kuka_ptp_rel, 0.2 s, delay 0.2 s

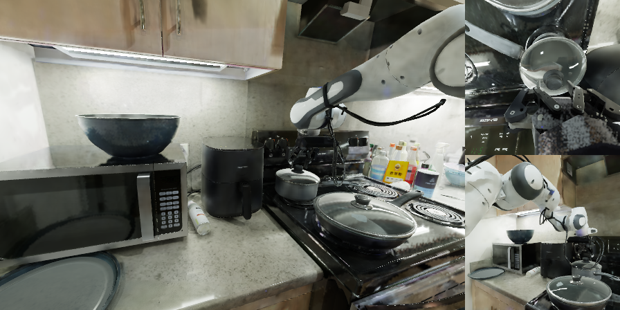R joints -5 36 -9 -80 5 130 1, 768 -167 143, 24 -7 -97, 24 97 -1, 69. Camera 158 442 386, 88 -41 -24, -41 -91 3

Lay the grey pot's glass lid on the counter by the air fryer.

GRIP(69.1)
